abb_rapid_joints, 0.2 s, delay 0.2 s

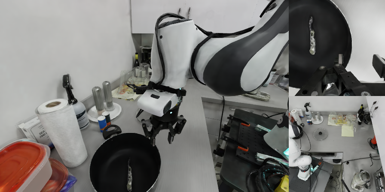R joints 26 15 20 -128 -10 142 -85, 379 392 173, 0 0 -100, -67 -74 0, 53. Camera 253 641 494, 55 -68 -48, -78 -63 1
MoveAbsJ [25.7,15.4,20.0,-127.8,-9.6,142.2,-85.0], vmax, fine, tool0;
g_MoveTo 53.2;

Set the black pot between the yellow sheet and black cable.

MoveAbsJ [27.2,21.4,17.9,-127.5,-13.3,147.5,-82.5], vmax, fine, tool0;
g_MoveTo 50.2;
